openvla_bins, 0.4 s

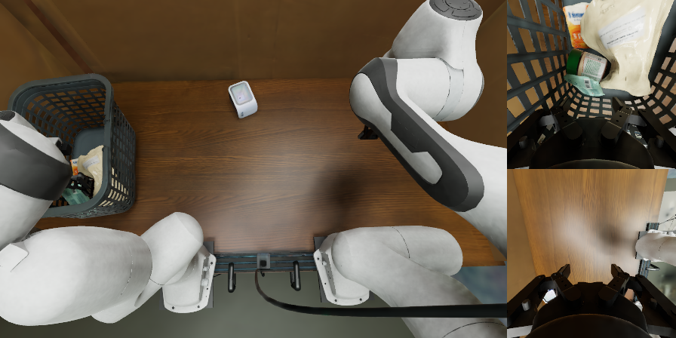R 285 -128 655, 0 31 95, 2 95 -31, 85. L -587 83 787, -10 58 81, 97 -11 20, 85. Camera 907, 0 -33 -94

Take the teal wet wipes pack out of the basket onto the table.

128 128 128 128 128 128 255 124 153 162 128 128 128 255
